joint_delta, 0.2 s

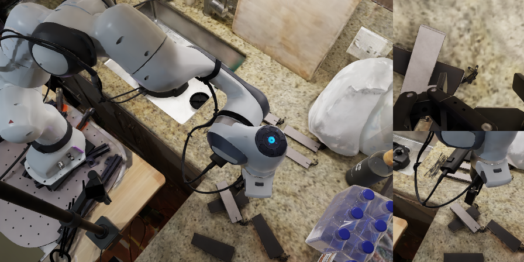R joints -38 33 -36 -103 26 128 17, 604 236 214, -1 2 -100, 21 98 2, 79. Camera 627 -63 1157, -24 33 -91, 81 59 0

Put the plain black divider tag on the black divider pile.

R408607501660523437514500
